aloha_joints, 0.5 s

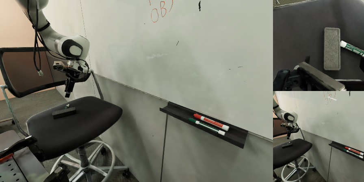R joints 30 37 2 -105 24 125 37, 453 361 17, -38 19 -90, 40 92 2, 89. Camera 169 -375 306, 75 55 -38, 59 -81 -1
[0.515, 0.641, 0.028, -1.837, 0.421, 2.189, 0.643, 1.00]

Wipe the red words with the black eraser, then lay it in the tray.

[0.550, 0.779, 0.008, -1.703, 0.424, 2.198, 0.709, 1.00]
